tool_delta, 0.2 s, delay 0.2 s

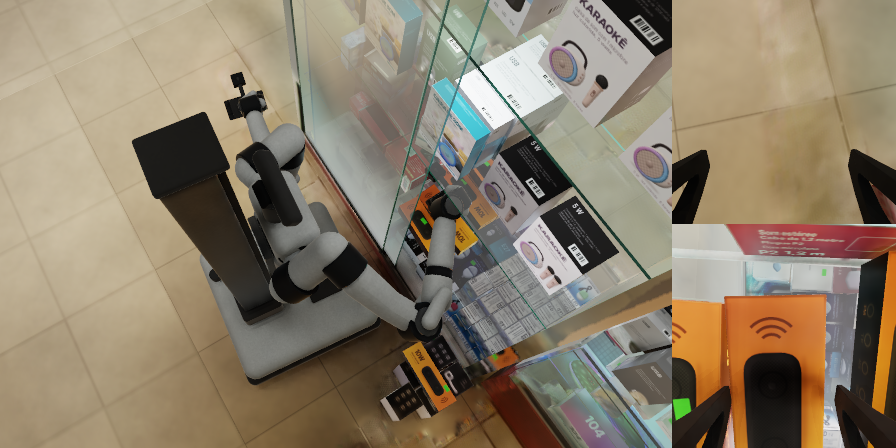R 296 1496 597, -16 96 25, 83 -1 55, 67. L -320 1753 1075, -19 82 54, 94 0 33, 89. Base. Camera 1554, 0 94 34, 100 0 0

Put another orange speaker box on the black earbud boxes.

R496500511500500500501 L500500500 B500500500
